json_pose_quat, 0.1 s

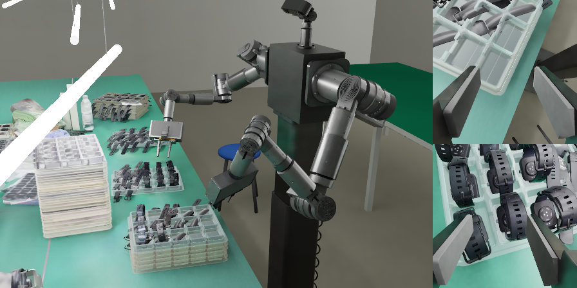R 464 -425 92, 30 56 -77, 91 -42 4, 40. L 461 343 214, 7 -55 -83, -93 -33 15, 40. Camera 936 1619 903, -32 -88 -34, -94 34 0
{"right": {"position": [0.464, -0.425, 0.092], "rotation": [0.163, -0.790, -0.512, -0.295], "gripper": 0.040}, "left": {"position": [0.461, 0.343, 0.214], "rotation": [0.221, 0.793, -0.535, 0.191], "gripper": 0.040}}

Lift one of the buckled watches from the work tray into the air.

{"right": {"position": [0.472, -0.424, 0.096], "rotation": [0.170, -0.782, -0.529, -0.282], "gripper": 0.038}, "left": {"position": [0.462, 0.341, 0.215], "rotation": [0.229, 0.778, -0.552, 0.194], "gripper": 0.038}}
